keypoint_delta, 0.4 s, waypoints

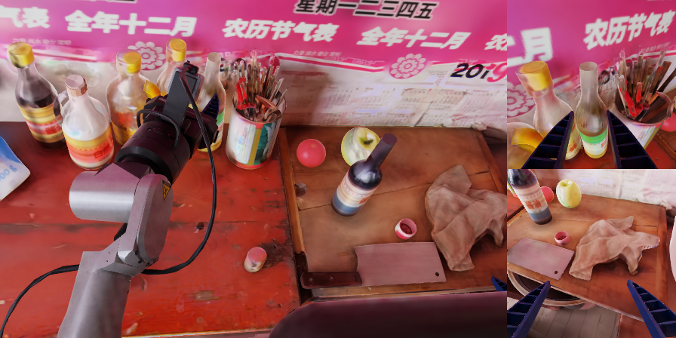R 598 731 298, -40 57 72, 89 4 46, 102. L 6 629 548, 33 26 91, 94 0 -34, 42. Camera 825, 13 83 54, 99 -16 0

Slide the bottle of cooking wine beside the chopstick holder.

L515503541496500502505501499
